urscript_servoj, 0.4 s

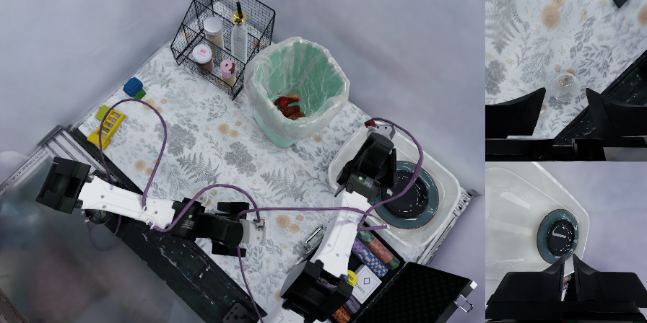R joints 12 130 114 -29 34 -35, 577 -304 155, 68 -44 -58, 22 -64 74, 17. L joints -66 100 68 -25 -7 -10, 184 -62 78, 33 -44 -84, -80 -60 -1, 86. Camera 188 -95 963, 18 16 -97, 66 -75 0
servoj([0.2016, 2.2625, 1.9822, -0.5041, 0.5897, -0.6183]) # right
rq_move(207) # right
servoj([-1.1451, 1.7532, 1.1862, -0.4343, -0.1146, -0.1741]) # left
rq_move(17) # left

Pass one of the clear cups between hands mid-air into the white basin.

rq_move(204) # right
servoj([-1.1394, 1.7876, 1.1471, -0.3265, -0.1108, -0.1683]) # left
rq_move(13) # left
